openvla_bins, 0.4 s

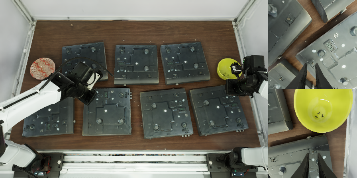R 428 4 855, 2 13 99, 100 6 -2, 19. L -194 26 843, 14 16 98, 81 55 -21, 19. Camera 861, 0 -36 -93

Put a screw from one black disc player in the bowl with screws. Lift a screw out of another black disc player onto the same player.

128 130 133 128 128 128 52 127 130 132 128 128 128 52
